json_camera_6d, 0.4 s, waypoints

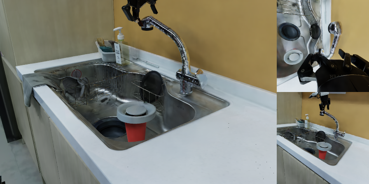R 39 -283 929, 44 63 64, 71 -68 18, 75. Camera 663, 0 -92 -40
{"arm": {"position": [0.039, -0.283, 0.929], "rotation": [-0.547, -0.375, 0.748, 0.713, -0.677, 0.182], "gripper": 0.075}}

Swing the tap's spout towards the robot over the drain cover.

{"arm": {"position": [0.092, -0.263, 0.994], "rotation": [-0.476, -0.405, 0.781, 0.717, -0.693, 0.078], "gripper": 0.075}}
